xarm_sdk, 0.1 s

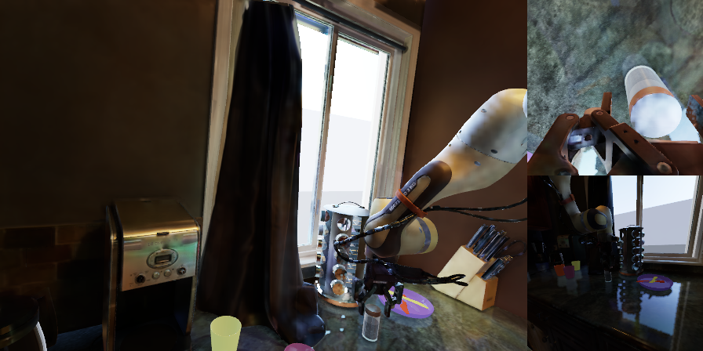R 484 -86 78, 0 0 -100, 51 86 0, 72. Camera 52 587 523, 86 -51 -9, -50 -86 8
arm.set_servo_cartesian([483.9, -86.3, 77.7, -179.9, 0.3, 149.1])
arm.set_gripper_position(699)

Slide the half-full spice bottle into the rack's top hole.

arm.set_servo_cartesian([485.0, -86.6, 79.0, -179.9, 0.3, 149.0])
arm.set_gripper_position(701)
